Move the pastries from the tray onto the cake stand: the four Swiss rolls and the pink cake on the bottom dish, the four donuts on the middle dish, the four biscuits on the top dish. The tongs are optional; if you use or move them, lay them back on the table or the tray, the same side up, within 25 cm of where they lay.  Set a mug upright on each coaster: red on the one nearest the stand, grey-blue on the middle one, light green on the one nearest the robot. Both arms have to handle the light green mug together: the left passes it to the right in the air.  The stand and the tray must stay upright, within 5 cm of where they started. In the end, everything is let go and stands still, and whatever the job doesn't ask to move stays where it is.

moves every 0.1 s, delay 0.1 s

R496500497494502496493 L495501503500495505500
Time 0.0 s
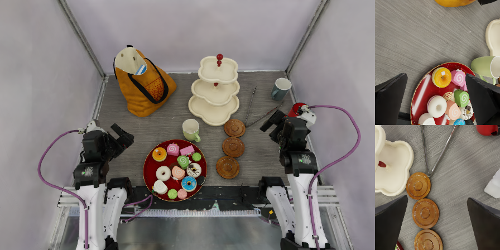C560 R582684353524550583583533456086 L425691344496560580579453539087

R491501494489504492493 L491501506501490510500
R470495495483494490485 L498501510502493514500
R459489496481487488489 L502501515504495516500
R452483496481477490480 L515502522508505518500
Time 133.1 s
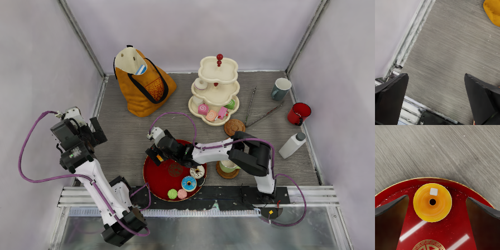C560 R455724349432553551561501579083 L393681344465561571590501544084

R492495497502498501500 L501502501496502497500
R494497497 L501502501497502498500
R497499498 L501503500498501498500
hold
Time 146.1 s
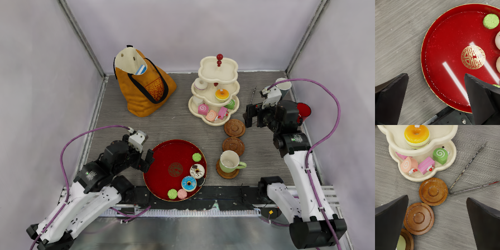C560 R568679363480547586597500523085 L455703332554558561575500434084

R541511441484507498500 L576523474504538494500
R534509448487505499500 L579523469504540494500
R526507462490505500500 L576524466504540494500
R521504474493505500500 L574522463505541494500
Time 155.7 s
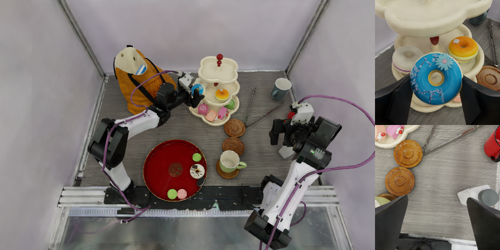C560 R584679346493558581600500508085 L506687405575512565566501425063

L518516522493491506500
L525517521493493506500
L526518519495496504500
L524514519497498502500
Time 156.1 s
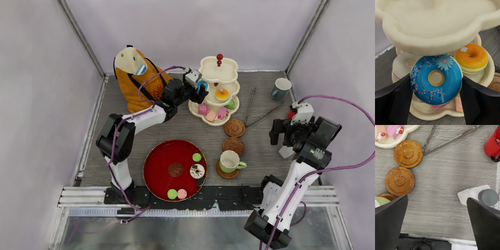C560 R584679346493558581600500508085 L513689413570517570571501429063

L517517513
L511520507
L506522500
L505519498499501500500
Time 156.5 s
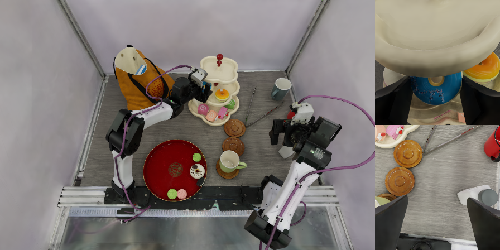C560 R584679346493558581600500508085 L516695417568520570571501430063

L504514496
L504513495
L503513494
L503513494
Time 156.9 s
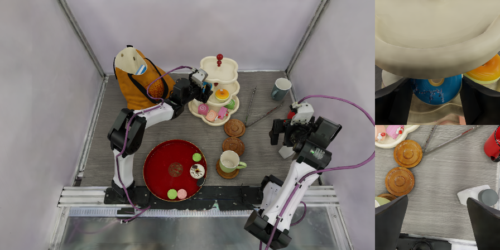C560 R584679346493558581600500508085 L516696418569518570572501430063

L503513494
L503513494
L503512494498501501520
L502511495498500501520
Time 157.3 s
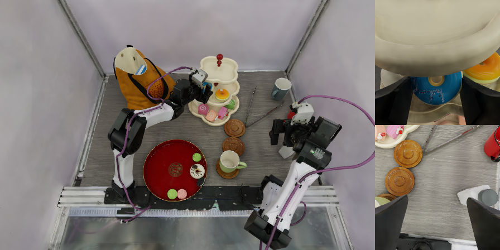C560 R584679346493558581600500508085 L517696417569518570571501430066

L500510497498500502516
L497509500498499502500
L497509500497499502500
L497509500497499502500
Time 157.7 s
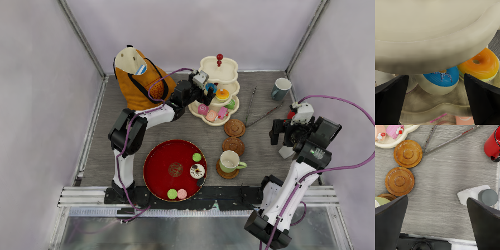C560 R584679346493558581600500508085 L518696416570517570571501429082

L497508500498499502500
L497508500498499502500
L497508500498500502500
L497508500498500502500
L497508500498500502500
L498507499
L499507499
L499507499
L499507499
L499507499
L499507498
L499507499
L500507498
L500506498
L500506499
L499505499
L499505499
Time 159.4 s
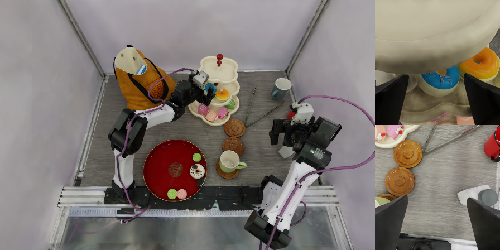C560 R584679346493558581600500508085 L518697416569518570571501429082

L500505499
L500505499
L499505499
L499505500
L499504499
L500504499
L500504499
L499504499
L499499500
L499493500
L500493500
L500493500
L500493500
L500493500
L500493500
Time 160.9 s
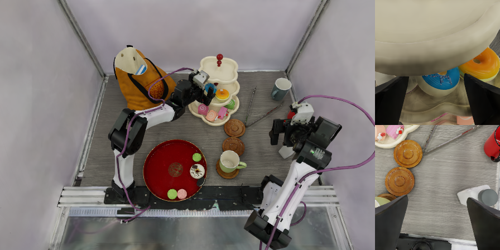C560 R584679346493558581600500508086 L518697416569518570571501429082

L500493500
L500493499
L500493500
L500493500
L500493500
L500493500
L500493500
L500493500
L500493500
L500493499
L500493500
L500493500
L500493500
L500493499
L500493500
L500493500
R491504501499498499500 L494489493
R482507502499496499500 L488485486499500500500
R466511503498490499500 L481480479498500501500
R459518503497487500500 L477475474
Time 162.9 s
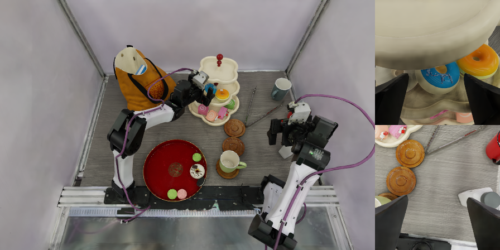C560 R579679347489557581599498515086 L516697413569522569570501429082

R455522503496486501500 L474462475500499499500
R455523504496486501500 L473445476504499498500
R452523504497485500500 L468443477505497498500
R448522504498484500500 L466440481507494497500
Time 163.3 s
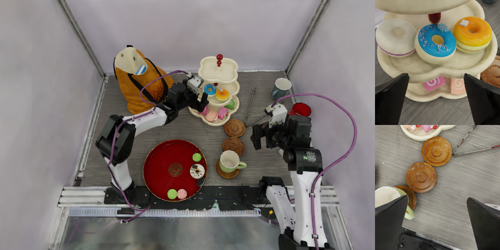C560 R559685346467560573590498543086 L505702401565540565572496431082

R439525501498480499500 L453430481511487495500
R433528499498478499500 L442419480514482495500
R427533494498475498500 L430417475514477495500
R424534490499473498500 L425420474514473495500
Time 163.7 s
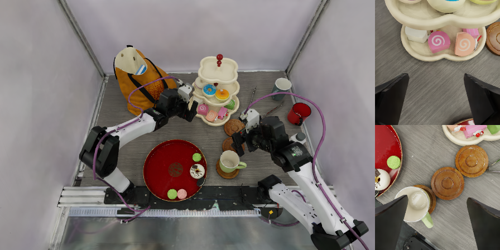C560 R536694343447564556572499569086 L485699389550550570581500442082

R423536485499472498500 L422431473512471495500
R423536482500472499500 L422443472510471496500
R427538477501473500500 L422450472508471496500
R430540473501473500500 L423453471507471496500
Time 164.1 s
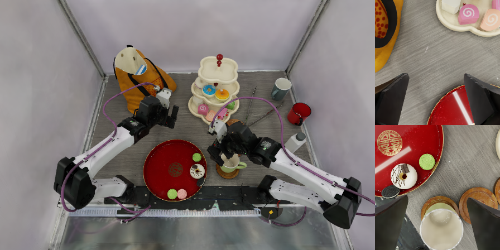C560 R516706337437569536550500587086 L463695377530556577592504462082

R442537472502476502500 L425454470507472496500
R451537474502478502500 L426457469507473496500
R470534477502483501500 L428461470507474495500
R481530480501487500500 L430462471507475495500
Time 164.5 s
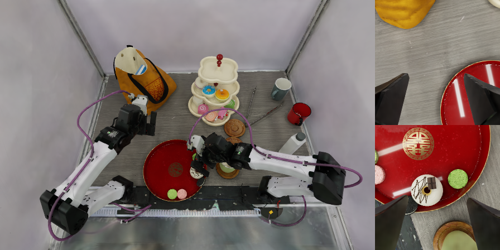C560 R500718329432571521530500595086 L438693363505565576599506488082

R491519486501491500500 L434461475508477494500
R495511491501494500500 L440459479510480494500
R498506494501496500500 L447453486514484495500
R500506494500496500500 L452449493517488498500
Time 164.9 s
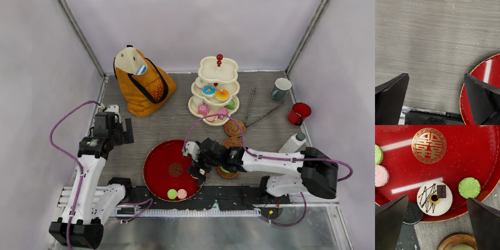C560 R498721327431570519526500597086 L414695349483575564598504521082

R502508493500496499500 L454448498519491502500
R502508493500496499500 L454448501519492505500
R503508494500497498500 L458448506520494509500
R501505496 L461449511520495512500
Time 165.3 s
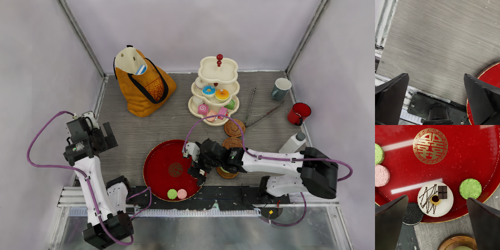C560 R498722326431570517524499597086 L400693340475579556590498543082

R501502498 L472451518520501514500
L480450523521504515500
L484449526521506516500
L485449526522505517500
